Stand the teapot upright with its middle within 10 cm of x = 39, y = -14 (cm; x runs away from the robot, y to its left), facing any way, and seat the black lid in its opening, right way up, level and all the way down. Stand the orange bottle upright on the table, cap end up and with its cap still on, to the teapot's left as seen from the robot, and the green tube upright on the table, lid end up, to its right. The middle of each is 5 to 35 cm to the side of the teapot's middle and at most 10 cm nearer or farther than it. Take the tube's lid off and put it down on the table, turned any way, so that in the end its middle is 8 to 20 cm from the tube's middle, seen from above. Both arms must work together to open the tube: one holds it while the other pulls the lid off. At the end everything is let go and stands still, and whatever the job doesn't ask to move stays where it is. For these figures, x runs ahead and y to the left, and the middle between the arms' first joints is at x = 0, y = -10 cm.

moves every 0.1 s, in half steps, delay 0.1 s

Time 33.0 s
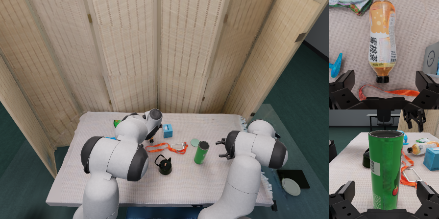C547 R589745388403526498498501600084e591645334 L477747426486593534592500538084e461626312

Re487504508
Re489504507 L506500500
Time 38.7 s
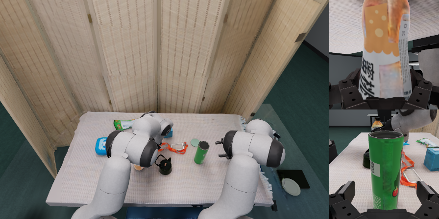C547 R589745388403526498498501600084e589645335 L458754373436537433572499430064e469650336

L499502504
L499502504
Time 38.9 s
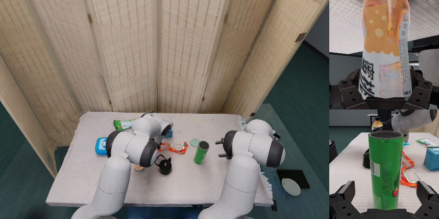C547 R589745388403526498498501600084e589645335 L458754373436538433572499430064e469650336

hold
hold
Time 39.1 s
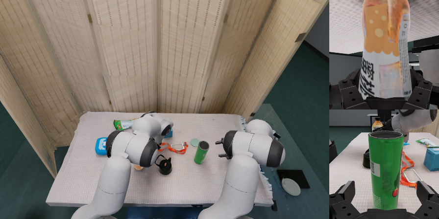C547 R589745388403526498498501600084e589645335 L458754374436538433572500430064e469651336

hold
hold
L500500500500500500521
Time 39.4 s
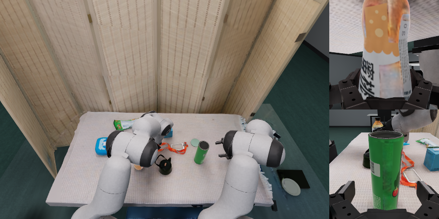C547 R589745388403526498498501600084e589645335 L458754374435538433572500430064e469651336

L500500500498500499521
L500500500498500499521
